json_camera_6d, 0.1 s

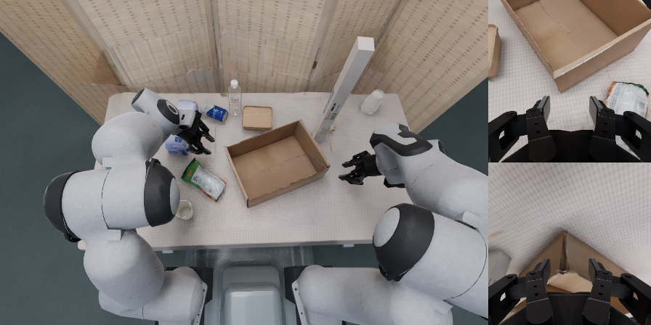R 386 33 983, -49 19 85, -41 81 -42, 48. L -141 -68 1034, 60 43 68, -20 90 -40, 48. Camera 1062, -1 -40 -92
{"right": {"position": [0.386, 0.033, 0.983], "rotation": [0.768, 0.552, 0.325, -0.407, 0.812, -0.418], "gripper": 0.048}, "left": {"position": [-0.141, -0.068, 1.034], "rotation": [0.776, -0.104, -0.622, -0.199, 0.896, -0.397], "gripper": 0.048}}

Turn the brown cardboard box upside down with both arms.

{"right": {"position": [0.391, 0.031, 0.993], "rotation": [0.746, 0.570, 0.345, -0.413, 0.802, -0.431], "gripper": 0.048}, "left": {"position": [-0.135, -0.075, 1.048], "rotation": [0.741, -0.107, -0.663, -0.215, 0.897, -0.386], "gripper": 0.048}}
